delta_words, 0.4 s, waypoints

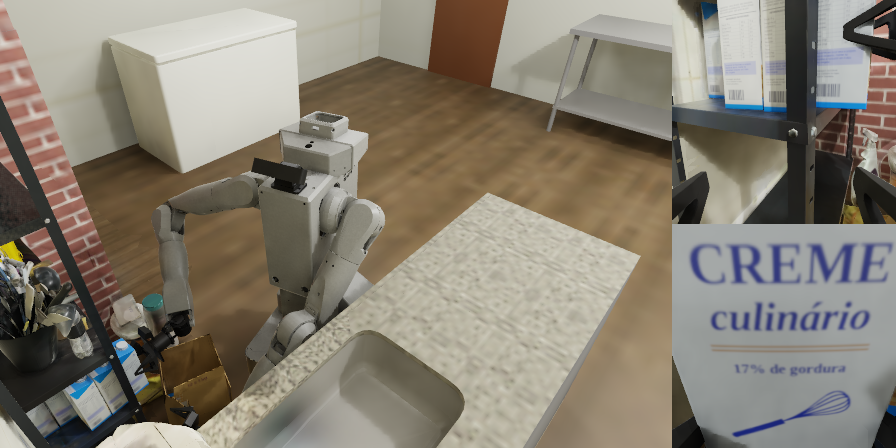R -684 1299 923, -61 6 -79, -79 1 61, 70. L -552 1410 787, -94 -21 28, 28 1 96, 89. Base. Camera 1402, 0 61 80, 100 0 0

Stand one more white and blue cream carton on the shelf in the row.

R left 7 down 3 near 3 tipaway 0 close 30 L right 0 open 1 B500500500
